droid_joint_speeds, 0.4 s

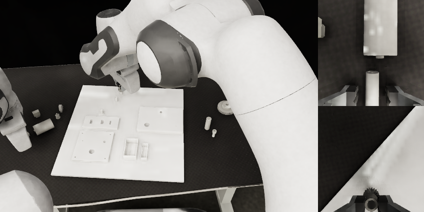R joints 33 52 -5 -84 4 136 126, 630 83 48, 1 -2 -100, -82 -57 0, 15. L joints 39 32 -14 -137 32 166 98, 449 400 14, 0 0 -100, -85 -53 0, 33. Camera -122 3 726, 69 -5 -73, -7 -100 0

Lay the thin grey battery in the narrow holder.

[0.00, 0.04, 0.00, 0.02, 0.00, 0.02, 0.00, 1.00, 0.00, 0.00, 0.00, 0.00, 0.00, 0.00, 0.00, 0.56]
